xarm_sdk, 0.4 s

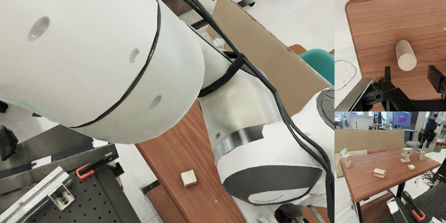R 544 -173 93, 0 0 -100, 8 100 0, 58. Camera 274 -253 733, 28 49 -82, 87 -50 0
arm.set_servo_cartesian([543.6, -173.1, 92.8, 179.9, -0.2, 175.4])
arm.set_gripper_position(556)

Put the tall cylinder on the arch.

arm.set_servo_cartesian([539.0, -171.2, 54.9, 179.9, -0.3, 175.1])
arm.set_gripper_position(563)
